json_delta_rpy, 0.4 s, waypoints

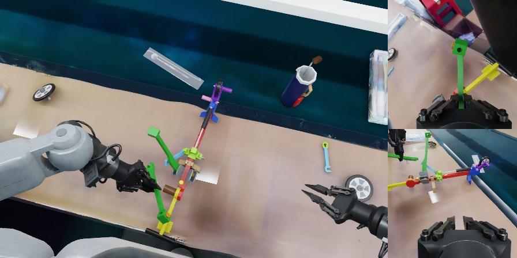R 310 -292 175, 29 74 -61, 93 -37 -1, 18. L 217 92 148, -8 -65 -76, -67 60 -44, 10. Camera 136 -28 1060, 28 7 -96, 24 -97 0

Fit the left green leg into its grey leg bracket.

{"right": {"position": {"x": 0.2, "y": 0.0, "z": 0.1}, "rotation": {"roll": 0.0, "pitch": 0.1, "yaw": 0.0}}, "left": {"position": {"x": -15.4, "y": -103.7, "z": 22.4}, "rotation": {"roll": -16.0, "pitch": 7.0, "yaw": 2.4}, "grip": 0.00}}
